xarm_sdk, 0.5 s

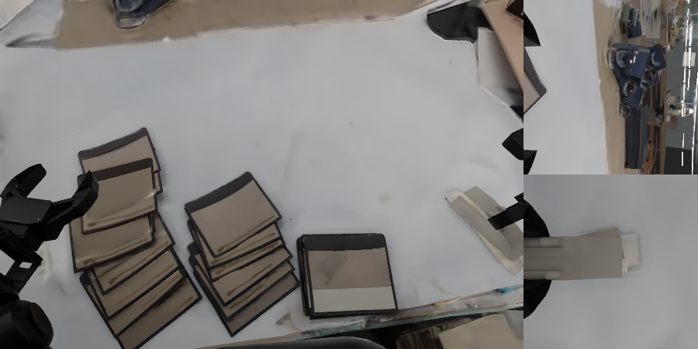R 298 -554 68, 0 0 -100, 31 -95 0, 41. L 474 322 207, 93 -28 -25, -28 -96 2, 94. Camera 149 4 720, 45 -6 -89, -14 -99 0
right.set_servo_cartesian([297.6, -554.0, 68.2, 179.8, 0.1, 18.2])
right.set_gripper_position(366)
left.set_servo_cartesian([473.5, 321.9, 206.6, 175.8, -75.5, -12.3])
left.set_gripper_position(850)

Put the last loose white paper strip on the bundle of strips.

right.set_servo_cartesian([296.9, -552.6, 43.8, 179.8, 0.1, 18.3])
right.set_gripper_position(304)
